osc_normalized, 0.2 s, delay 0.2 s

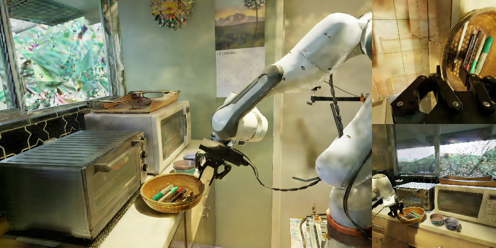R 448 -56 331, 38 3 -93, 92 8 38, 41. Camera 190 756 741, 36 -90 -22, -93 -36 -5

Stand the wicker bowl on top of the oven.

[0.017, 0.003, -0.048, 0.000, 0.000, 0.000, 0.09]
